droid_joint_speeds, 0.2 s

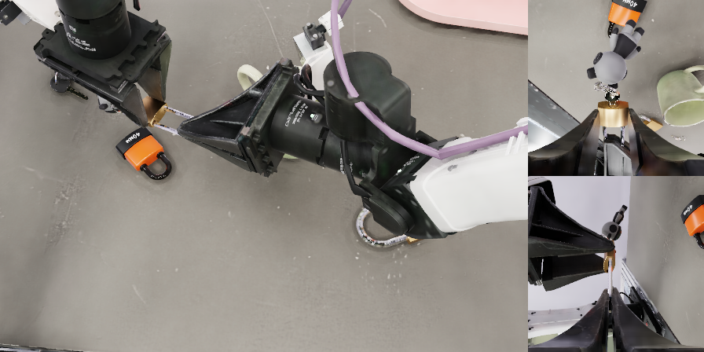R joints 49 100 41 48 -16 81, 245 95 163, 41 89 -19, 0 -21 -98, 4. L joints -26 97 86 -79 -4 -91, 266 154 164, 2 7 -100, 91 -42 -1, 29. Camera -114 -10 728, 48 5 -88, 8 -100 -1

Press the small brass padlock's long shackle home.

[0.02, 0.10, 0.08, 0.02, 0.01, 0.04, 1.00, -0.03, 0.00, 0.01, -0.01, -0.01, -0.05, 1.00]
